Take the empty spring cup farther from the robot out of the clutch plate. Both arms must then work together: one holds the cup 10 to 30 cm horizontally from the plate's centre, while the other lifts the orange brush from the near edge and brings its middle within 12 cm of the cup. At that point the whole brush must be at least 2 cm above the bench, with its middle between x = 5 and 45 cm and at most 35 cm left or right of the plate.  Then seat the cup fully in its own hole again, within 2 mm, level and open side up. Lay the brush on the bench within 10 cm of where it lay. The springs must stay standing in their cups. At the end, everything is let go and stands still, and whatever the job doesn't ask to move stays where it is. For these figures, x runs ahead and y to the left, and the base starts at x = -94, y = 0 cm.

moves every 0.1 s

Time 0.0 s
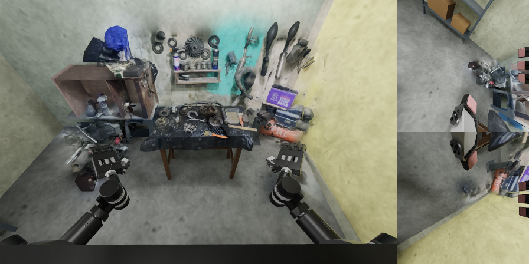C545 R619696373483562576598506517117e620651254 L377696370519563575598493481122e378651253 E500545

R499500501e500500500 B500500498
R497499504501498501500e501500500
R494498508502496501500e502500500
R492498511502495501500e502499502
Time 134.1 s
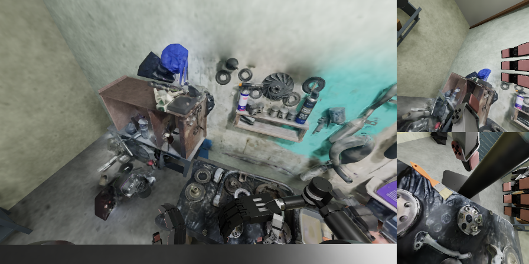C545 R554698290457504410427557538102e637653254 L458683294527547584501587451102e393653256 E500545

R517501504494499493500e504497509
R515501504494499494500e503497509
R512501503496499495500e503498508
R509501502497499496500e502498506
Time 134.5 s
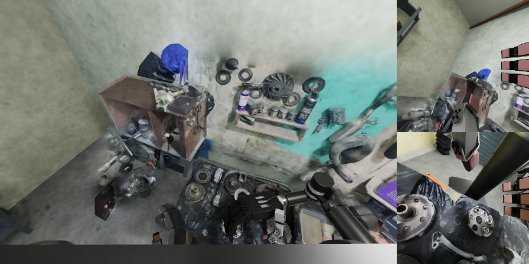C545 R560698291458500409432566531102e639652257 L458683294527547584501587451102e393653256 E500545

R507501502498499497500e501499505
R504500501e501499502
Re501500501
hold
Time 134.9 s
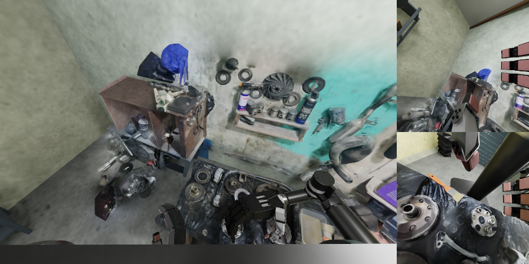C545 R562698292459500409433568530102e639651258 L458683294527547584501587451102e393653256 E500545

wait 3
L499501501501500501500e500501499
L496505501503499505500e500501499
L492509501506498511500e499501498
L488511501509498517500e497502497
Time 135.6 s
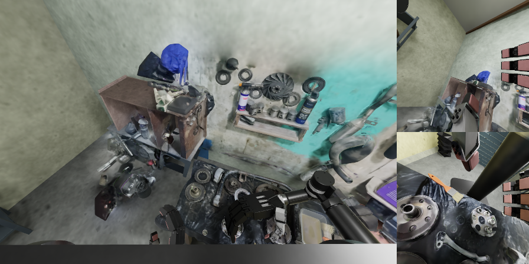C545 R562698292459500409433568530102e639651258 L456685295522544587494590456102e393653256 E500545

L484513502511497521500e495502496
L482514503514496524500e496502494
L481514502518496527500e496503493
L481512502521496530500e495503492
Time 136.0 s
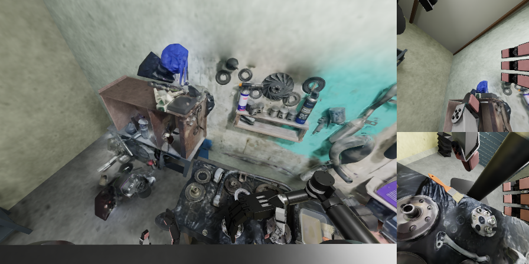C545 R562698292459500409433568530102e639651258 L448691296499523597456587479102e390654253 E500545

L481510502524496532500e493503493
L482508502526497532500e492503492
L486505501529497533500e491503492
L489504500532498533500e492503490
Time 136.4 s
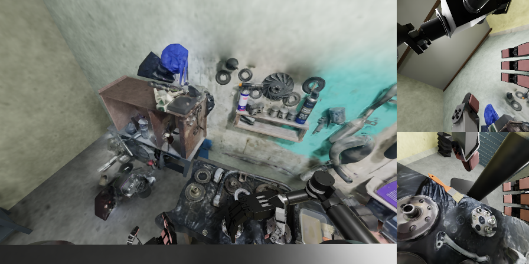C545 R562698292459500409433568530102e639651258 L441693296493476597418556508102e386655250 E500545

L493503498534499531500e492503489
L497501496536499529500e492503490
L502501494537501528500e489502493
L505501494537502526500e488502491
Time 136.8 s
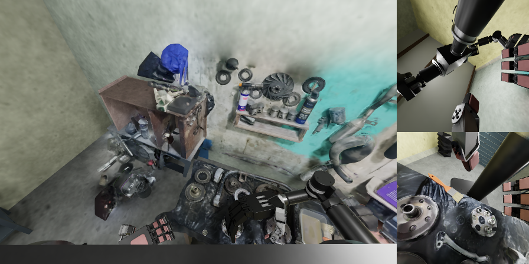C545 R562698292459500409433568530102e639651258 L441694294516428567403502525102e382657246 E500545

L509500491538502523500e489502489
L511500491538502519500e487502490
L514499488536504517500e487502491
L517498487535505514500e489501489
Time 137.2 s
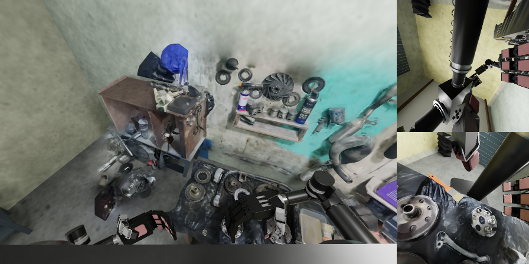C545 R562698292459500409433568530102e639651258 L447694289542411516410461517102e377657241 E500545

L518497486534504511500e488501491
L519495485531504509500e489500489
L519494483529504506500e490500490
L519493483526504504500e490500493
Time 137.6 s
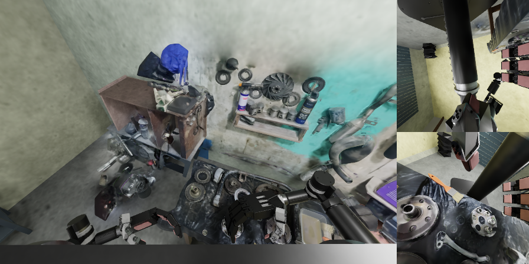C545 R562698292459500409433568530102e639651258 L455691283553420471416446498102e373657237 E500545

L518492484522504503500e491500493
L516492484519504501500e492500494
L514492485516503500500e493500496
L511493488513502500500e494500495
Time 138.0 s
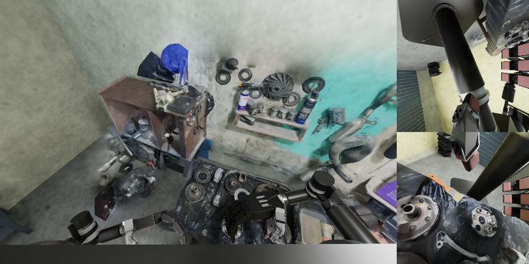C545 R562698292459500409433568530102e639651258 L462688276552433447417446486102e369657235 E500545

L508495491509502500500e496500497
L504497495504501500500e498500498
L501499498e499500499
hold
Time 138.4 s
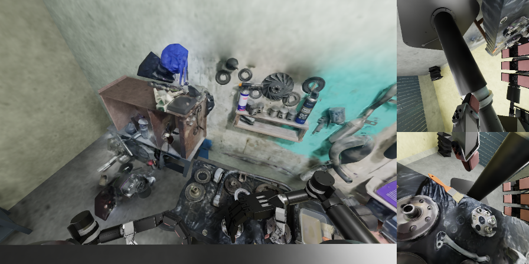C545 R562698292459500409433568530102e639651258 L464687274551436443416447484102e368657234 E500545

hold
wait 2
R500502500e499501501 L500502500e501501500
R500503500e499502501 L500503500e501502500
R500502500e500503501 L501502500e500503500
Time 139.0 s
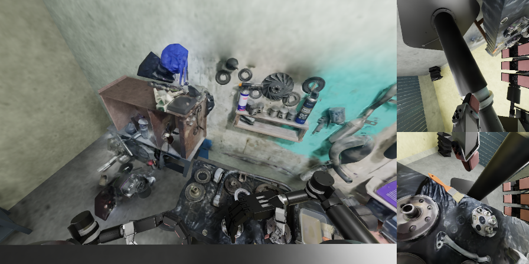C545 R562699292459500409433568530102e639651258 L464687274551436443417447484102e369657234 E500545

R500502500e500504500 L500502500e499504499
R499503501e501505500 L500502500e499505499
R499503501e501506500 L500502500e499506498
R501504500e500505500 L500504500e500505500
